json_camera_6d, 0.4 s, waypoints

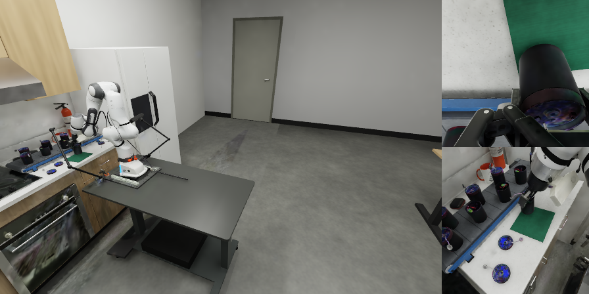R -1264 1 1843, -40 74 54, -37 41 -83, 62. Camera 1081, 0 -89 -45
{"arm": {"position": [-1.264, 0.001, 1.843], "rotation": [0.836, 0.538, -0.112, -0.375, 0.410, -0.832], "gripper": 0.062}}

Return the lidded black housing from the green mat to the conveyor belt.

{"arm": {"position": [-1.259, -0.012, 1.839], "rotation": [0.845, 0.530, -0.067, -0.338, 0.433, -0.836], "gripper": 0.022}}
